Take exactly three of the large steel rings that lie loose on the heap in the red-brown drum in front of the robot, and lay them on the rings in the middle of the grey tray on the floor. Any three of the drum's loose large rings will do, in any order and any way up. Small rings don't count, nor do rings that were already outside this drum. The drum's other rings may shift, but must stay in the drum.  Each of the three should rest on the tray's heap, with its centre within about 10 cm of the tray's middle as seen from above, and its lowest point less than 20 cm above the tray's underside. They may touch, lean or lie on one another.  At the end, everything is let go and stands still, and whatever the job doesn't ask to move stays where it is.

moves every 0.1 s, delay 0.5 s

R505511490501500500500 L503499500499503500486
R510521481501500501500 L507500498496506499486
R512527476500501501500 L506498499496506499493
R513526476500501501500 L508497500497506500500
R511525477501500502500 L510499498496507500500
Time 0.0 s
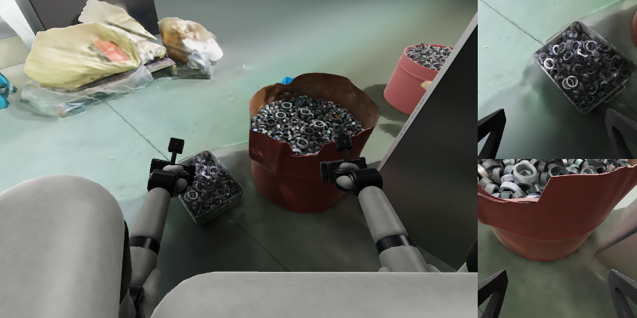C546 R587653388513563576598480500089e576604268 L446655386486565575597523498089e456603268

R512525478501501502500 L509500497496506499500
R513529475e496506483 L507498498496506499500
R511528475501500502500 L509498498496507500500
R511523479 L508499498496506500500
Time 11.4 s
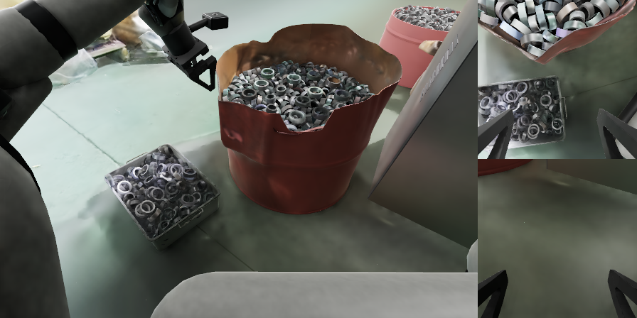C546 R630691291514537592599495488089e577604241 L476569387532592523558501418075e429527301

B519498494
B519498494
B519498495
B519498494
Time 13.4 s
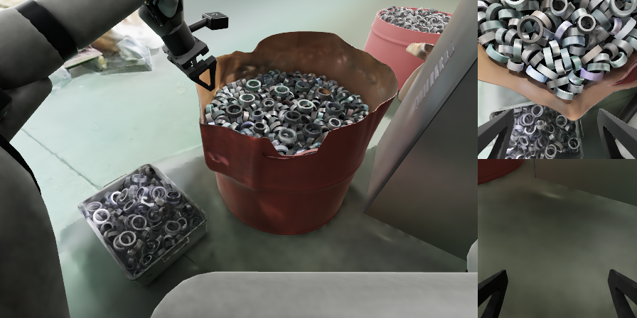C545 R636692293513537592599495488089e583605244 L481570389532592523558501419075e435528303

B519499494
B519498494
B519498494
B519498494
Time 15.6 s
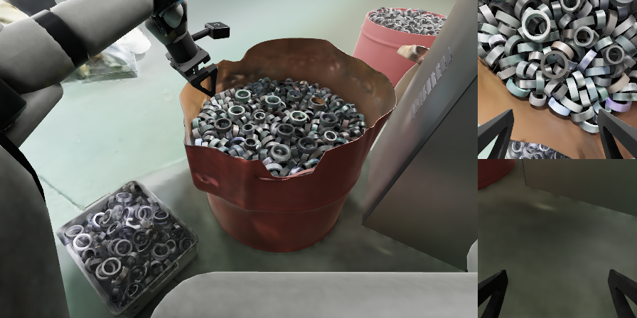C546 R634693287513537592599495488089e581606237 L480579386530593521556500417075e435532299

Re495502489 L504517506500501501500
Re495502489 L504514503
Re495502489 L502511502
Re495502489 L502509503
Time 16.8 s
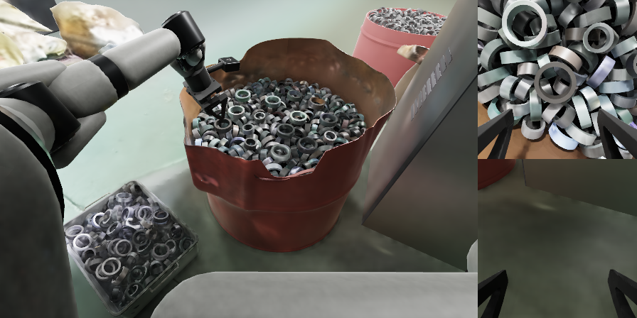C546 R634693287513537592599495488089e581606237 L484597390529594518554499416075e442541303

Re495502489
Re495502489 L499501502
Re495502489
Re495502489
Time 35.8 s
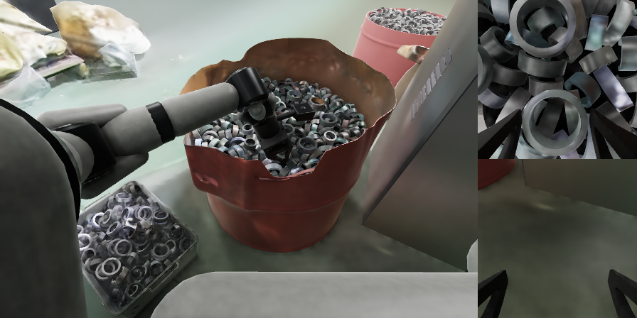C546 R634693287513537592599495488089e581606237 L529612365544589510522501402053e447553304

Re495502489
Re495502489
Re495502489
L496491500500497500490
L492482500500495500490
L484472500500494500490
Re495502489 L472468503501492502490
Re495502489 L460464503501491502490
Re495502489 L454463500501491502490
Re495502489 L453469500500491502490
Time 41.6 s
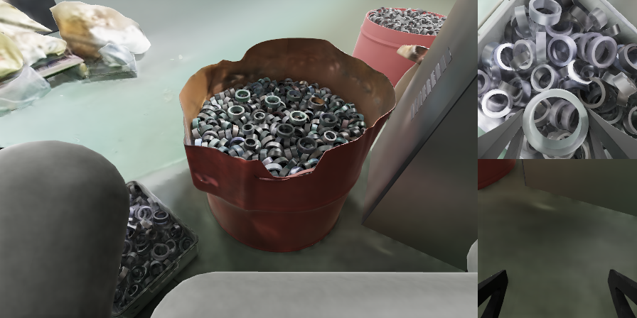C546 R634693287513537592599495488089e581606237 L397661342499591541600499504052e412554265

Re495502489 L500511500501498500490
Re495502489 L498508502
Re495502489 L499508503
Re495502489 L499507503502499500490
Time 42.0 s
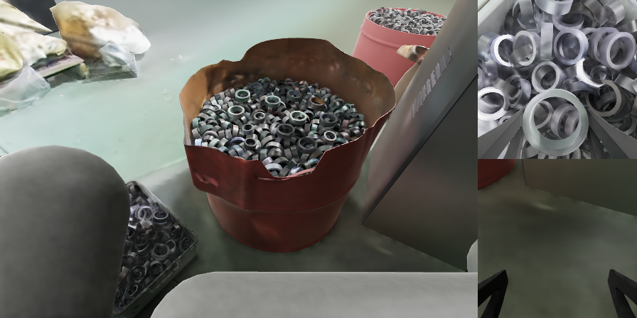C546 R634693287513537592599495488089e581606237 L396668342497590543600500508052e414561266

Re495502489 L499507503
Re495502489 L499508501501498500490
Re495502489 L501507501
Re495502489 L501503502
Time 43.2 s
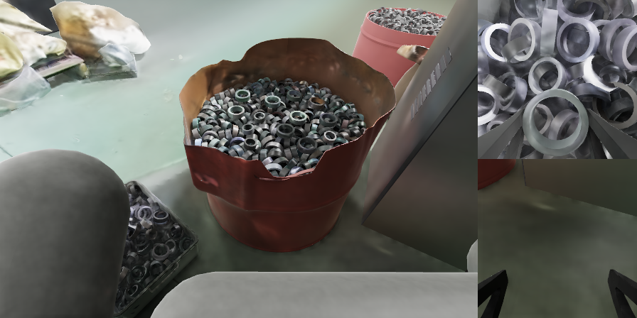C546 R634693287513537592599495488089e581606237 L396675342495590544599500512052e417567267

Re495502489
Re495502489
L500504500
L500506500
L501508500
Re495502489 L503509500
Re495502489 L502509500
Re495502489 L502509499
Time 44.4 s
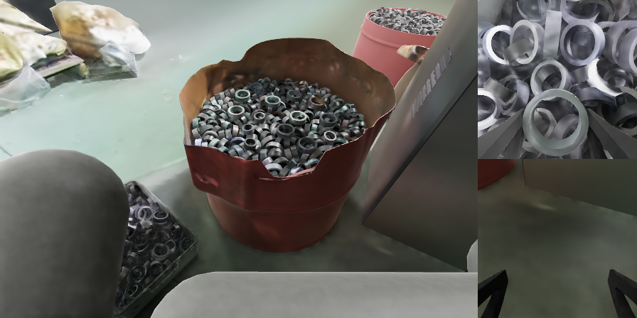C546 R634693287513537592599495488089e581606237 L395678342494590544599501512052e419570268

Re495502489 L502509500
Re495502489 L502508500
Re495502489 L503508500
Re495502489 L503508500
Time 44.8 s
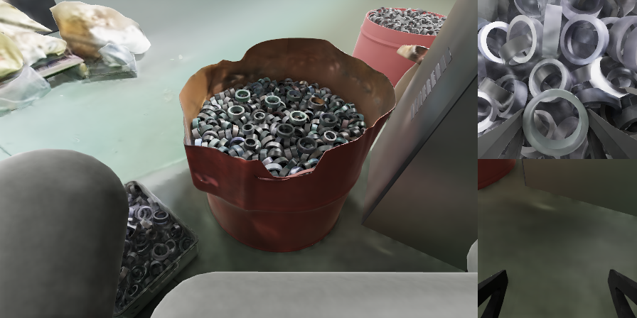C546 R634693287513537592599495488089e581606237 L395681342494590544599501513052e420572269

Re495502489 L503509500
Re495502489 L503509500
Re495502489 L505510499
Re495502489 L506511499
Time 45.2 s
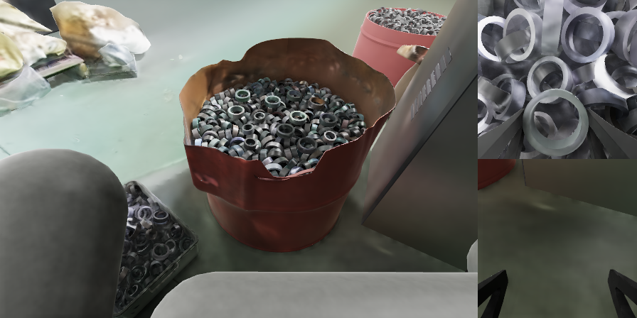C546 R634693287513537592599495488089e581606237 L395683342494590544599501513052e422574270

L500500500500500500490
L500500500
L501504498
L501504497
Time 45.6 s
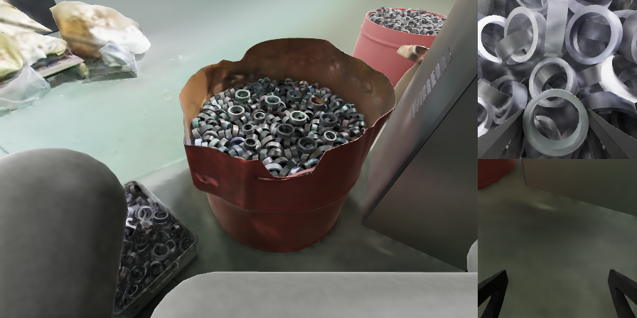C546 R634693287513537592599495488089e581606237 L394685343493589545599501513052e423576271

L502502499
Re497501494 L503502499
L502502500500501499514
L501502499500500499513
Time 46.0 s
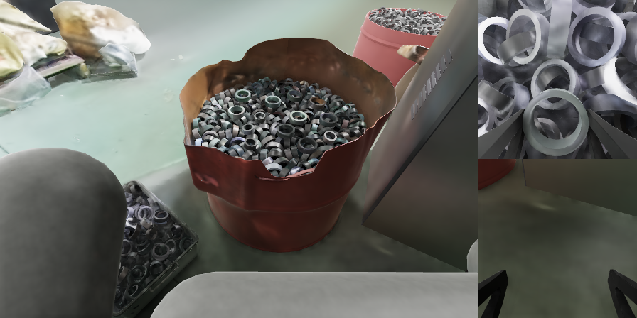C546 R634693287513537592599495488089e581606237 L393685342493589545599501514052e424577271

L502502499500500500510
Re497502493 L502501500
Re497502493 L502500502
Re497502493 L501501501
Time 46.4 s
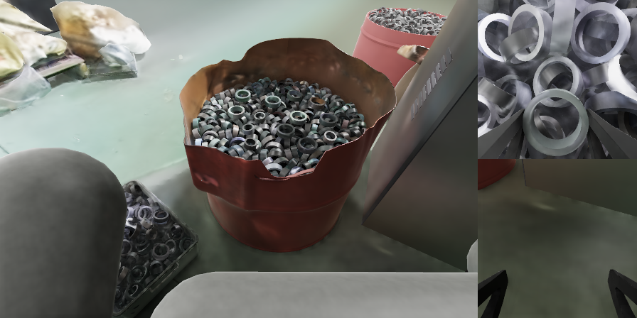C546 R634693287513537592599495488089e581606237 L393685342493589545599501513058e424577271

Re495502490 L502491501500502499500
Re495502489 L503481501499504499500
Re495502489 L504468502498507500500
Re495502489 L498460500498508502500
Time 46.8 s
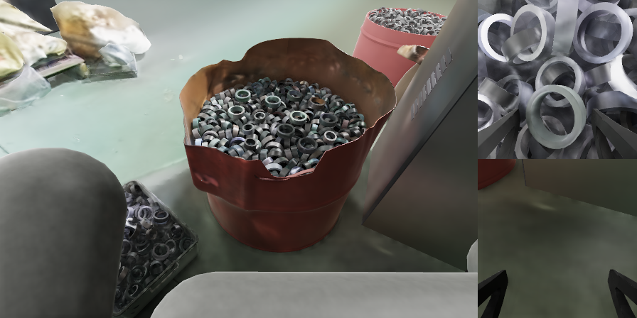C546 R634693287513537592599495488089e581606237 L392685342492589545599502513063e423576271

Re495502489 L498449503498509503512
Re495502489 L504444505497510502512
Re495502489 L511442509498511502506
Re495502489 L513443510498511502500
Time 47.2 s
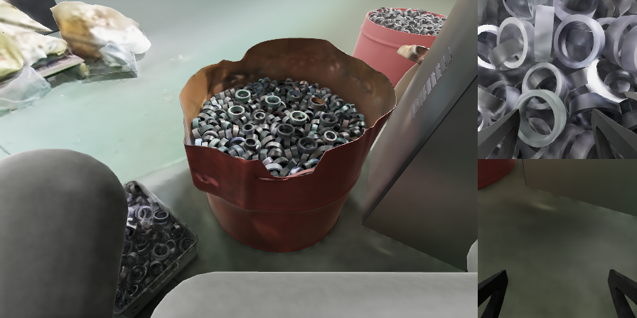C546 R634693287513537592599495488089e581606237 L398679344499589545600498506064e420570269

Re495502489 L518446509497511501500
Re495502489 L521447511498511501500
Re495502489 L524448512499512501500
Re495502489 L526450512498512501500
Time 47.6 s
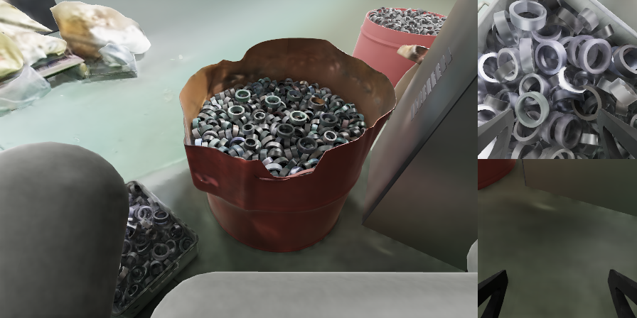C546 R634693287513537592599495488089e581606237 L403658347505590543600499490075e413555266

Re495502489 L527452511498511501500
Re495502489 L529451513499511501500
Re495502489 L530452513500511501500
Re495502489 L530453514500510500500
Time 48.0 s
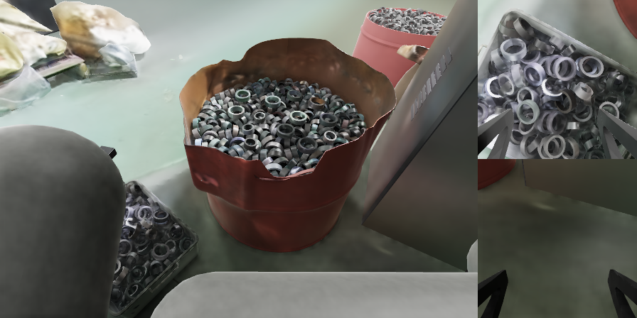C546 R634693287513537592599495488089e581606237 L414636352511591540596500473075e411541266

Re495502489 L532453514500510500500
Re495502489 L535451516502511500500
Re495502489 L538453515502511499500
Re495502489 L537455514502510499500e505501513
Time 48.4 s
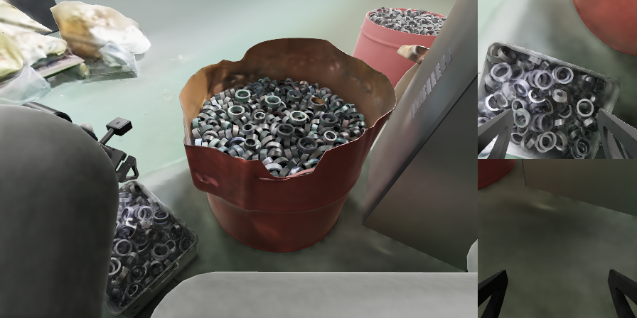C546 R634693287513537592599495488089e581606237 L427617356517592535591499458075e411532267

Re495502489 L540456514502510499500e506503516
Re495502489 L543460512502510499500
Re495502489 L545464511501510498500
Re495502489 L547464512502510498500
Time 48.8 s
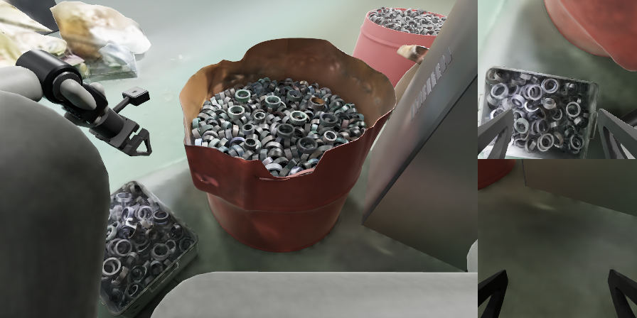C546 R634693287513537592599495488089e581606237 L443596362523592532582499443075e413528271

Re495502489 L541470511502508498500
Re495502489 L533479509501507499500
Re495502489 L529487507500506499500
Re495502489 L531489507500506499500
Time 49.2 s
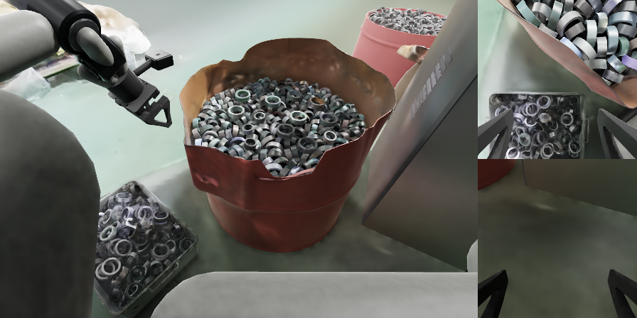C546 R634693287513537592599495488089e581606237 L461579367530590531573500432075e417528278

Re495502489 L533491507501506499500
Re495502489 L534493507500506499500e517493516
Re495502489 L534498506499505500500e519493516
Re495502489 L534497508501506499500
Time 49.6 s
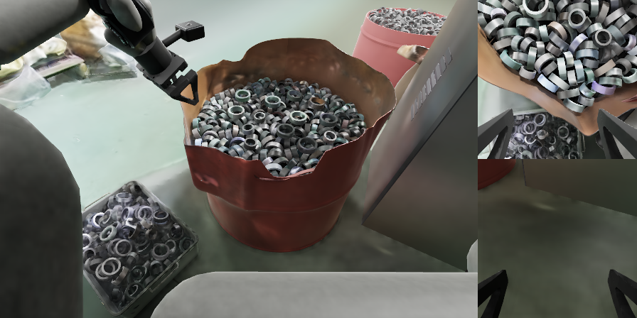C546 R634693287513537592599495488089e581606237 L476570371535589530565500424075e422527285

Re495502489 L536501508501506499500
Re495502489 L533508508500505500500
Re495502489 L534512507499506500500
Re495502489 L533515506499506500500
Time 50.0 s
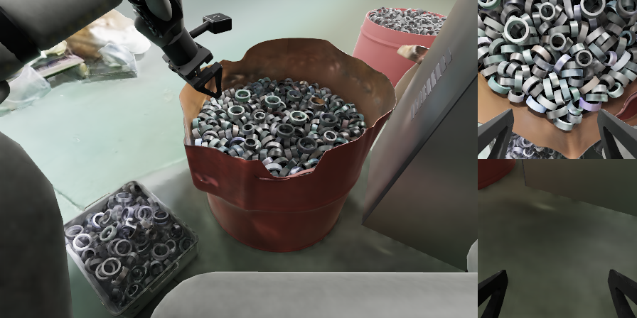C546 R634693287513537592599495488089e581606237 L489568373538589527559500419075e429526292

Re495502489 L531516507500505500500
Re495502489 L530519507500505500500
Re495502489 L528523507499504500500
Re495502489 L527525506499504500500
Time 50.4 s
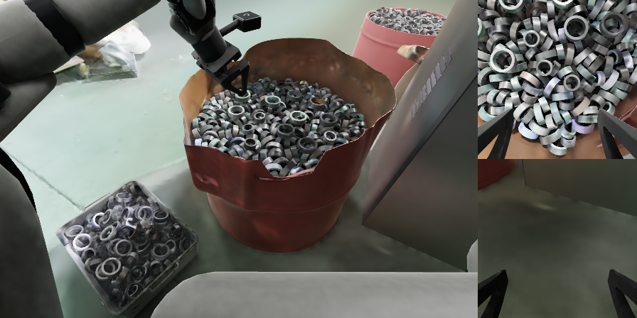C546 R634693287513537592599495488089e581606237 L503571376540588524552500415075e437528299

Re495502489 L525529505499504500500
Re495502489 L523531505499504500500
Re495502489 L520531505499503500500
Re495502489 L517529504
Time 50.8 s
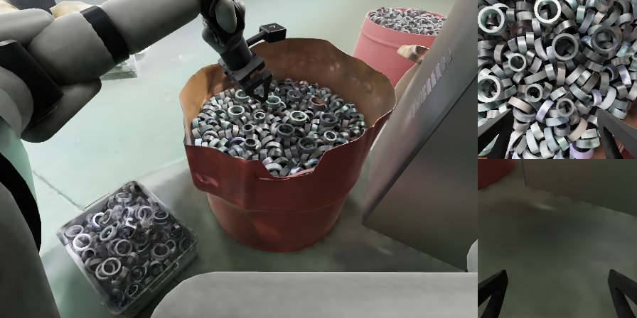C546 R634693287513537592599495488089e581606237 L515577380542588523546501411075e445531304

Re495502489 L512521503499501500500
Re495502489 L508518503499501500500
Re495502489 L506517504
Re495502489 L505517502499501500500
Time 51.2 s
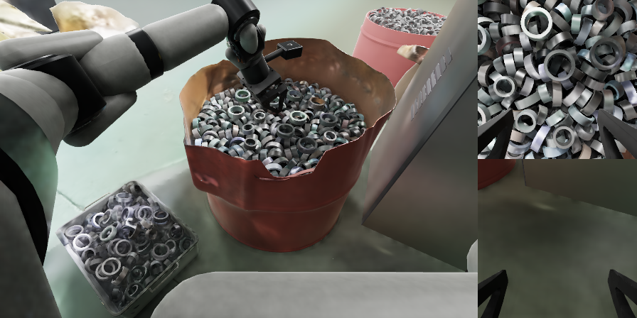C546 R634693287513537592599495488089e581606237 L524588382543588521542501409075e452536308

Re495502489 L504514500
Re495502489 L502511501
Re495502489 L502511501
Re495502489 L502512501499501501500
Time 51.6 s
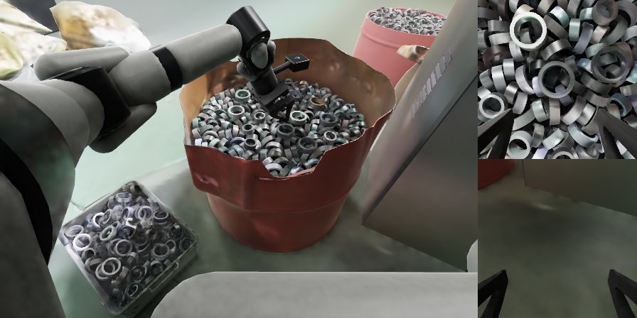C546 R634693287513537592599495488089e581606237 L528594384543588520540501409075e456539309

Re495502489 L501511501
Re495502489 L501510501
Re495502489 L502509501
Re495502489 L500508500
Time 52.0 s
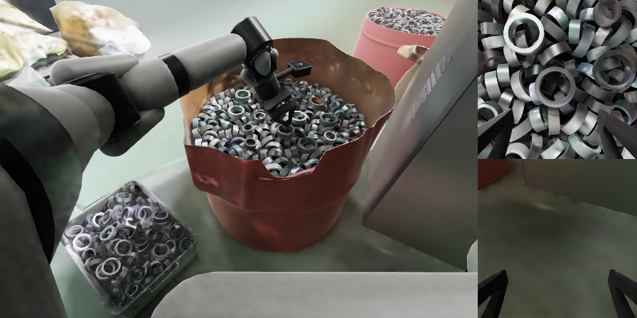C546 R634693287513537592599495488089e581606237 L530597384544588519540500408075e458540310

Re495502489 L498506500
Re495502489 L497504500
Re495502489 L497504500
Re495502489 L497504500
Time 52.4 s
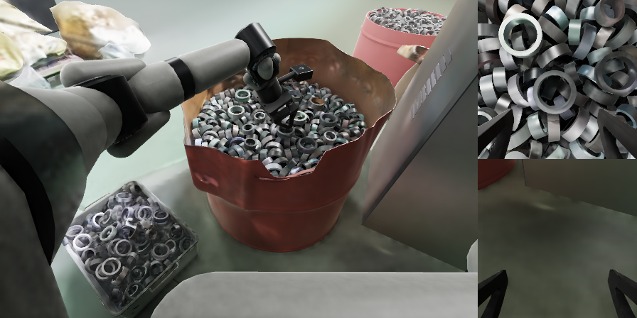C546 R634693287513537592599495488089e581606237 L531599385544588519539500408075e460541310

Re495502489 L497505501
Re495502489 L497504501
Re495502489 L499503500
Re495502489
Re495502489
L504509501
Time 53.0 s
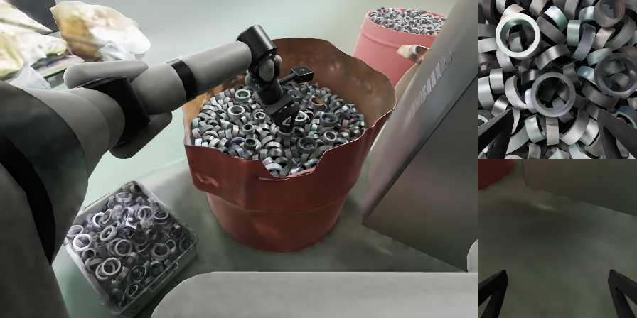C546 R634693287513537592599495488089e581606237 L531600385543588519539500408075e460542310

L507516502
L507516501
Re495502489 L506512502
Re495502489 L504510504
Re495502489 L504509502
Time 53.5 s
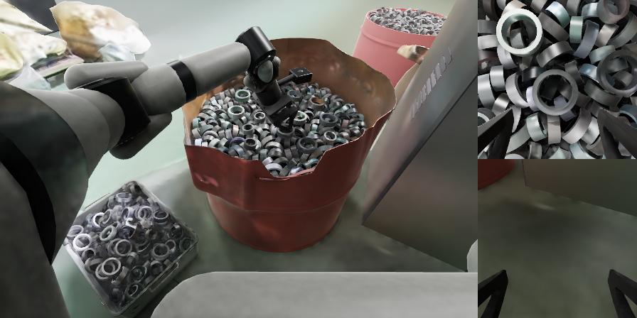C546 R634693287513537592599495488089e581606237 L531601386543588519539500408075e461542310

Re495502489 L503508501
Re495502489 L503507502
Re495502489 L503507503
Re495502489 L504507502
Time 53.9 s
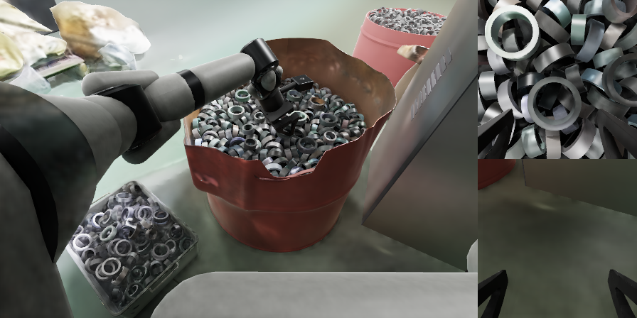C546 R634693287513537592599495488089e581606237 L534607386543588518539500408075e464545311

Re495502489 L503506502
Re495502489 L502504502501500499463
Re495502489 L500502502501500500463
Re495502489 L499501501501500500477
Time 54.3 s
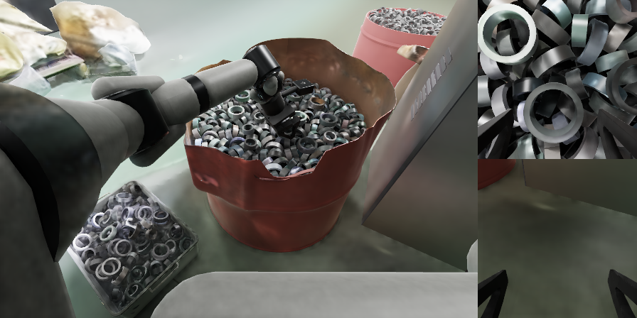C546 R634693287513537592599495488089e581606237 L535610387543588518539499408075e465546311

Re495502489 L499500501501499500486
Re495502489 L498500501500499500486
Re495502489 L499500501500500500486
Re495502489
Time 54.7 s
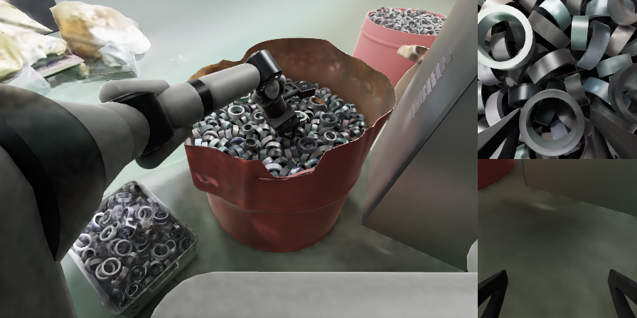C546 R634693287513537592599495488089e581606237 L536612387544588518538499408052e467547311

Re495502489
Re495502489
Re495502489
L497491499501499500490
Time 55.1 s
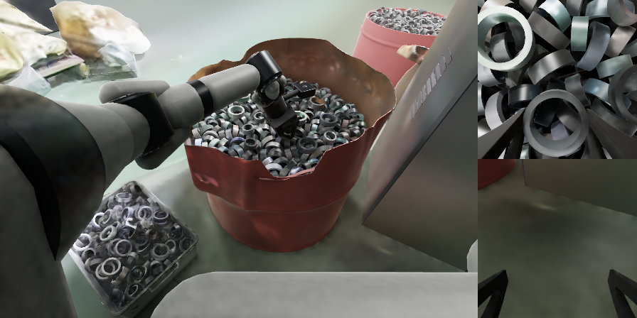C546 R634693287513537592599495488089e581606237 L536612387544588518538500408052e466547311

L494482498
L483474495500498501490
Re495502489 L473468494501497501490
Re495502489 L461465491501496501490
Re495502489 L452464488501495501490
Re495502489 L451467489501495501490
Re495502489 L455472490501495502490
Re495502489 L462478490501496502490
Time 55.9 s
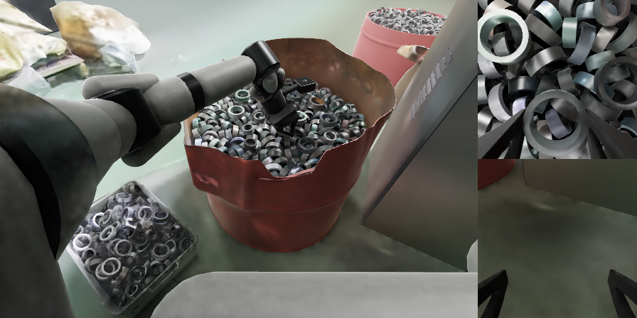C546 R634693287513537592599495488089e581606237 L531602382544588518539499408052e457543308

Re495502489 L466480491501497501490
Re495502489 L466482491501496501490
Re495502489 L465483490500495501490
Re495502489 L465484490501496501490
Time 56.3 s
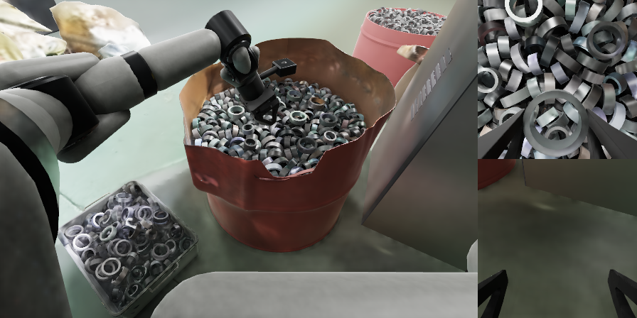C546 R634693287513537592599495488089e581606237 L515591377543588520543499410052e444538304

Re495502489 L465485490501496501490
Re495502489 L464487489500495501490
Re495502489 L465488489500495501490
Re495502489 L464492488500494502490e481494477
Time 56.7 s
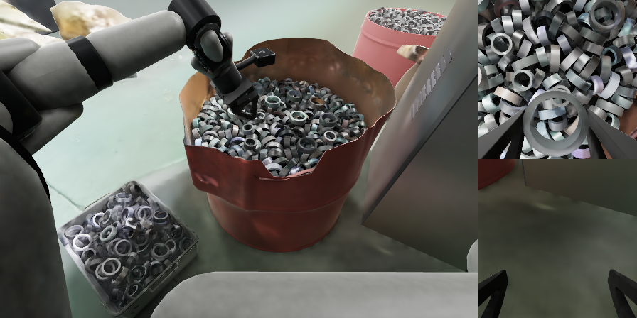C546 R634693287513537592599495488089e581606237 L502583372542588522547499412052e433532296

Re495502489 L464495488500493502490e482495477
Re495502489 L464501487500493502490
Re495502489 L462505486499492501490
Re495502489 L463505488500492501490
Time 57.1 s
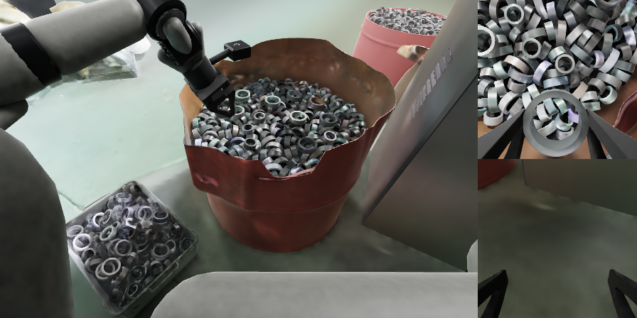C546 R634693287513537592599495488089e581606237 L490579367540589523552499414052e425528288

Re495502489 L464507489500492502490
Re495502489 L467511488500491502490
Re495502489 L467515488499490501490
Re495502489 L469518488499491501490
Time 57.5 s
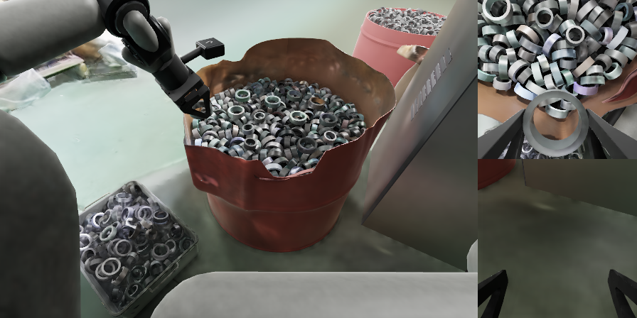C546 R634693287513537592599495488089e581606237 L476578362536589526559500419052e419525279

Re495502489 L469520488499491502490
Re495502489 L472522487499491501490
Re495502489 L472525487499490501490
Re495502489 L473525488499490501490
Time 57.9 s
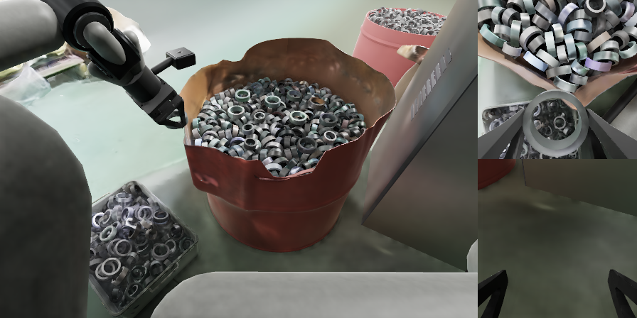C546 R634693287513537592599495488089e581606237 L463581357532590530568501427052e414521270

Re495502489 L474525488499491501490
Re495502489 L474526489499490501490
Re495502489 L474527489499490501490
Re495502489 L475527489500490500490
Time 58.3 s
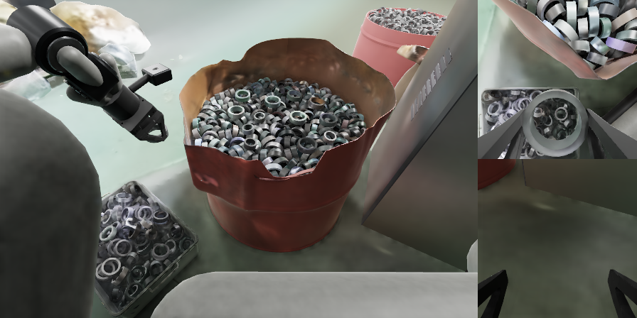C546 R634693287513537592599495488089e581606237 L452589353526590534577501437052e413519263

Re495502489 L474527489500490500490
Re495502489 L474528489500490501490
Re495502489 L475528489500491501490
Re495502489 L477529488500491500490
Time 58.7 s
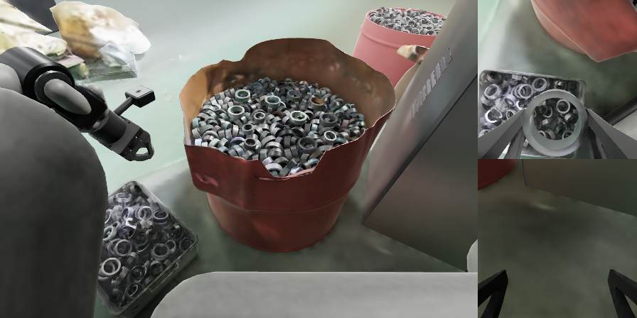C546 R634693287513537592599495488089e581606237 L442600349521591537585501448052e412519259

Re495502489 L476529489500490500490
Re495502489 L477530489500490500490
Re495502489 L478530489500491500490
Re495502489 L479531489500491500490
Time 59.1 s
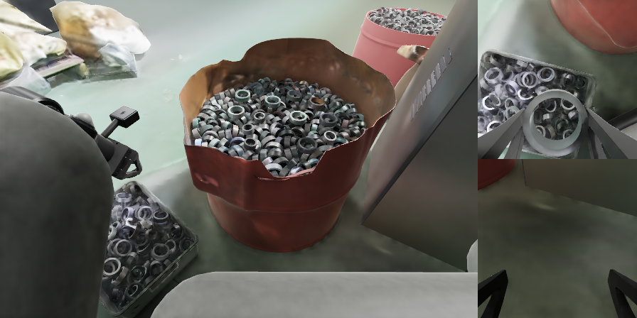C546 R634693287513537592599495488089e581606237 L434610345517590539591501458052e411520258

Re495502489 L480531490500491501490
Re495502489 L482532490500491500490
Re495502489 L485534491500492499490
Re495502489 L486535491500492500490
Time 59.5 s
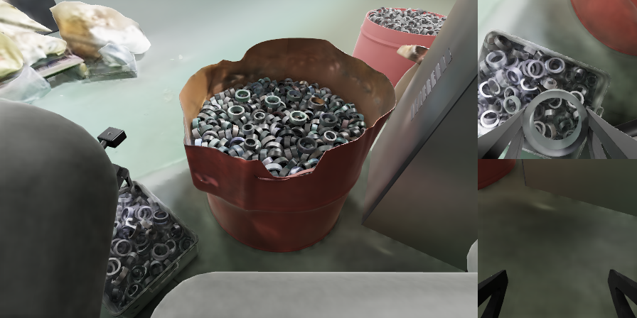C546 R634693287513537592599495488089e581606237 L425621342513590542595500470052e411523257

Re495502489 L487535492500492500490
Re495502489 L489535492501492499490
Re495502489 L489536493501492500490
Re495502489 L490536494500492500490
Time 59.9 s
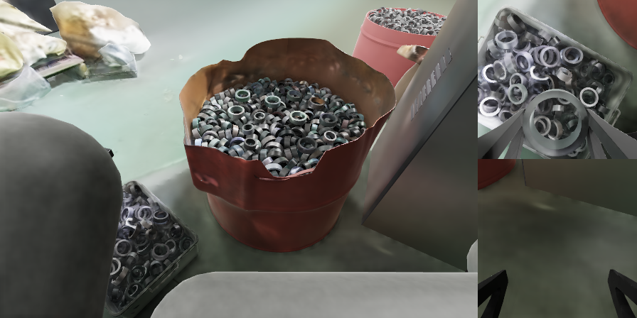C546 R634693287513537592599495488089e581606237 L416633338507590544598501482052e410528258

Re495502489 L493537494500492499490
Re495502489 L495536497501493500490
Re495502489 L496533499501494500490
Re495502489 L499522499501496500490
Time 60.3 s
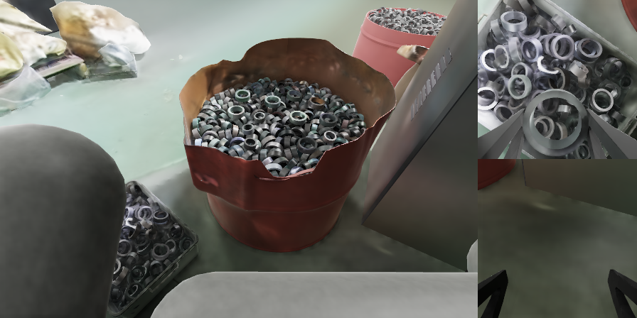C546 R634693287513537592599495488089e581606237 L410647335502589546600501493052e410537260

Re495502489 L499518500501497500490
Re495502489 L497518501501497500490
Re495502489 L498516502501497500490
Re495502489 L501512502501498500490
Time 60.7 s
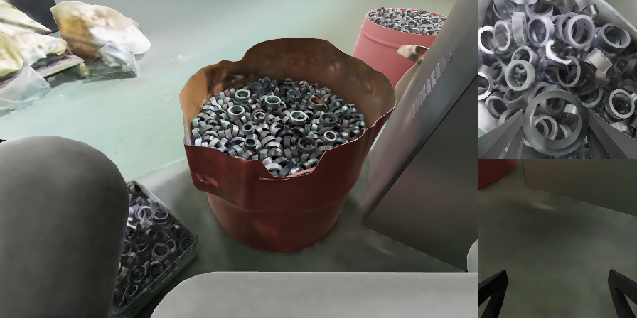C546 R634693287513537592599495488089e581606237 L408662332498589545600501503052e411547262

Re495502489 L501511501
Re495502489 L498509502501498501490
Re495502489 L498508502
Re495502489 L499508501
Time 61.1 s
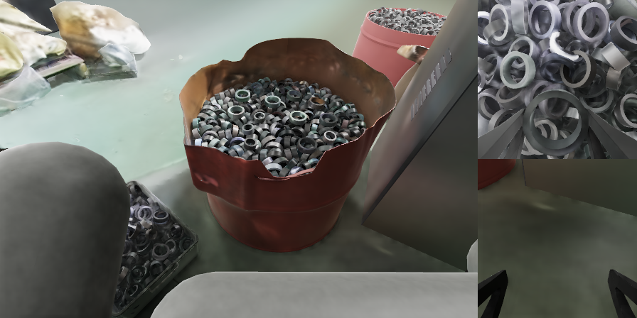C546 R634693287513537592599495488089e581606237 L407668332496589546600500508052e412554263

Re495502489 L499508501500499500490
Re495502489 L499507502501498500490
Re495502489 L500505502
Re495502489 L500504501
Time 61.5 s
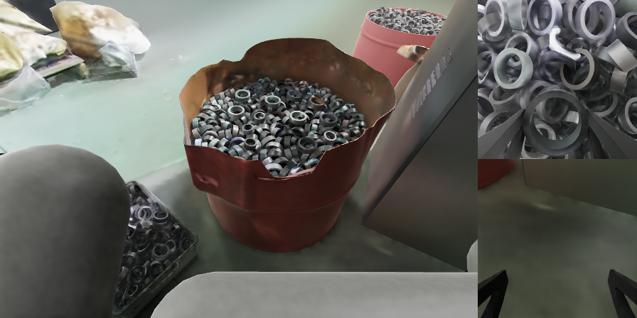C546 R634693287513537592599495488089e581606237 L407672332496589546600500510052e413558263

Re495502489 L499501501
Re495502489 L499500502
Re495502489 L499499502
Re495502489 L498500502
